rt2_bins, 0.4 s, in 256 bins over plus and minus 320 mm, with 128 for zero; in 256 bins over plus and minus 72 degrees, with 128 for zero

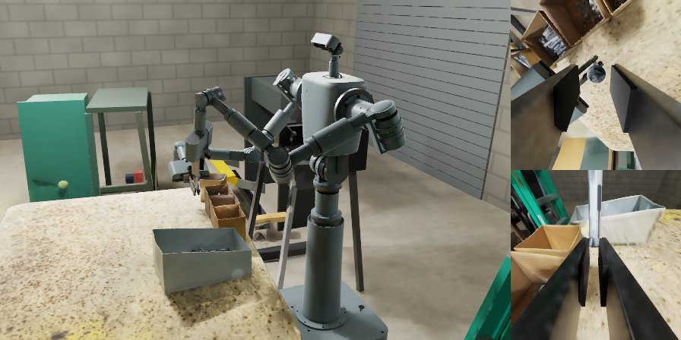R 571 -29 166, 0 94 -34, 100 0 1, 8. L 570 12 271, 0 -35 -94, 64 72 -27, 31. Camera 938 1679 887, -32 -88 -34, -94 34 0

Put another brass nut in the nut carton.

0 128 128 128 128 128 128 255 127 127 125 128 126 123 167
